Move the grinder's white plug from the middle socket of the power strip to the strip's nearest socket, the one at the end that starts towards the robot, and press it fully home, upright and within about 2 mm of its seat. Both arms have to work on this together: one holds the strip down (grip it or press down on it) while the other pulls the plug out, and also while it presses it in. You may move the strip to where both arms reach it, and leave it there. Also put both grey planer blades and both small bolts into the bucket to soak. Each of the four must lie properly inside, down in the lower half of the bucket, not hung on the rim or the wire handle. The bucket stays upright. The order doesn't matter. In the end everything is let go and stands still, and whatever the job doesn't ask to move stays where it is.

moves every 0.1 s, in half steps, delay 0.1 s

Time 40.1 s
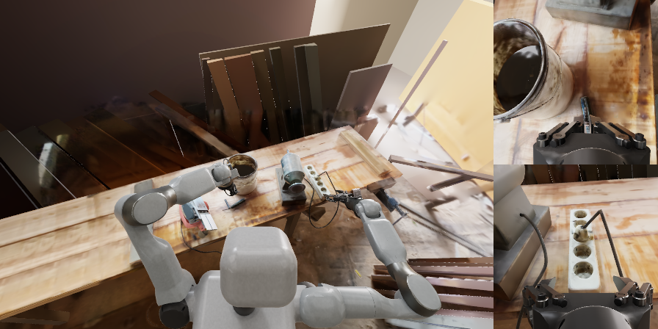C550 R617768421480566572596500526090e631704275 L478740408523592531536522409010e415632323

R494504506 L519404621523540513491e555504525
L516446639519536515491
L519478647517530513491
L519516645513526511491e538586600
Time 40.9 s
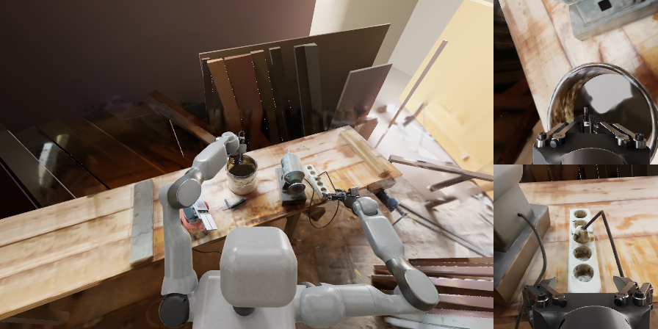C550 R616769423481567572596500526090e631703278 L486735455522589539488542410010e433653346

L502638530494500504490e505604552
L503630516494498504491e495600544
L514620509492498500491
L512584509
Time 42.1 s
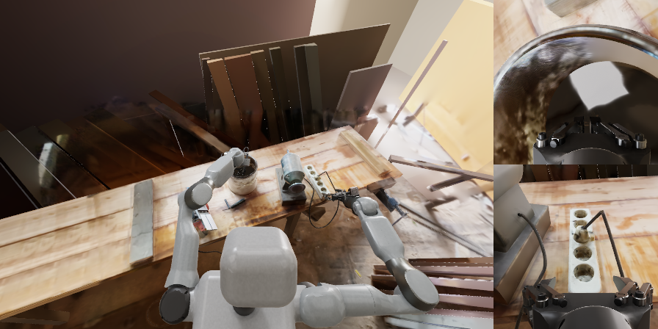C550 R616769423480566572596500526090e631703278 L488772462519592534486537408012e437680359

R496544526 L502500500500500500527
R492558538 L502502500500500500509
R487564543 Le488516503
R485558545 Le484518505
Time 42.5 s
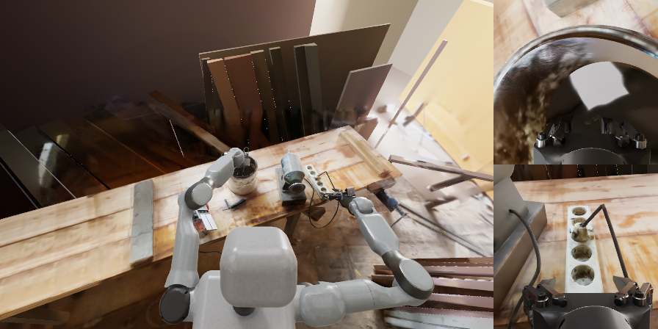C550 R615778430480566573597500526090e630700287 L487772462518592535485537408041e437681359

R488544537
R490534529
R495518516 L496498502
R496506506 L498496502
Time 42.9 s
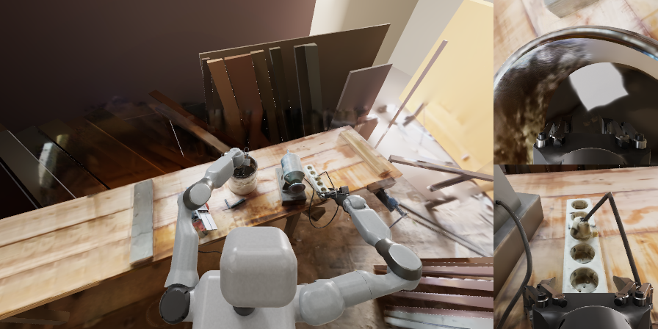C550 R613785436480567572596500526090e628698296 L488772462519592534486537408041e436682359

hold
hold
hold
hold
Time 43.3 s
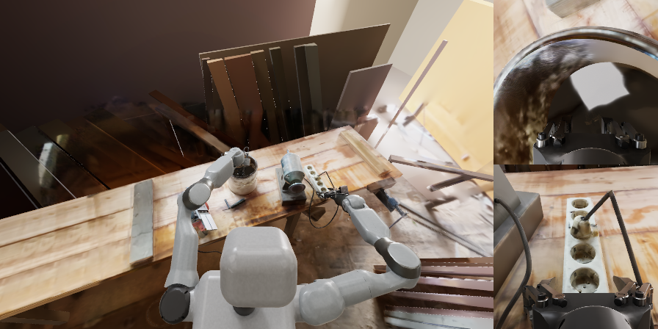C550 R613785436481567572596500526090e628697296 L488771462519592534486537408041e435682359

hold
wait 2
R500498500502500500460
R500500500502500500460
R502500500500500502460
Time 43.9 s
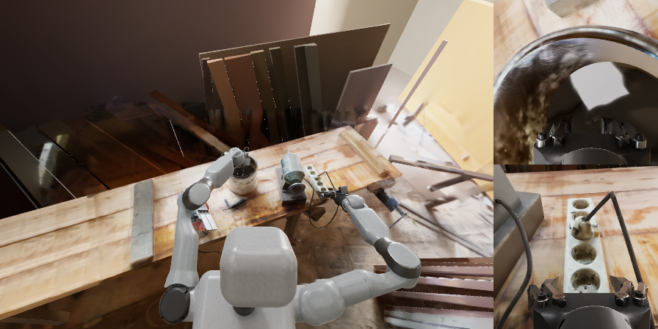C550 R612785436480566572596500527071e628697297 L488772462519592534486537408041e435682359

R502502500500500502460
R502502500500500500460
R502502500500500500460
hold
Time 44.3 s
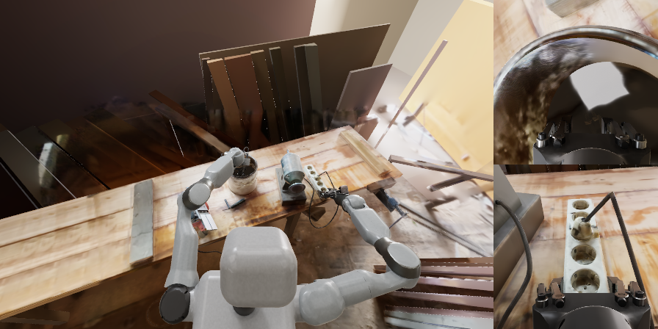C550 R612785436480566572596500527062e628698296 L488772462519592534486537408041e435682359

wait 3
R502484492
R505468486
R514444461502496500490
R521422443504492502490
R539426416508486504490 Le490514503
